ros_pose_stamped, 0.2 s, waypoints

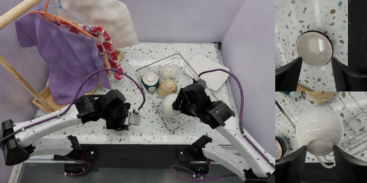R 184 -197 191, 64 13 -76, -19 -93 -32, 56. L 127 76 164, 13 -50 -85, -97 10 -20, 60. Camera -164 0 952, 48 0 -87, 0 -100 0
right_pose: {position: {x: 0.1835, y: -0.1973, z: 0.1907}, orientation: {x: -0.926, y: 0.143, z: -0.328, w: 0.121}}
right_gripper: {position: 0.0558}
left_pose: {position: {x: 0.1269, y: 0.0757, z: 0.1640}, orientation: {x: 0.627, y: -0.731, z: 0.241, w: 0.120}}
left_gripper: {position: 0.0600}

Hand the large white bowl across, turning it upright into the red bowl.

right_pose: {position: {x: 0.1849, y: -0.1922, z: 0.2244}, orientation: {x: -0.926, y: 0.139, z: -0.307, w: 0.169}}
right_gripper: {position: 0.0152}
left_pose: {position: {x: 0.1285, y: 0.0506, z: 0.1877}, orientation: {x: 0.615, y: -0.685, z: 0.319, w: 0.224}}
left_gripper: {position: 0.0610}
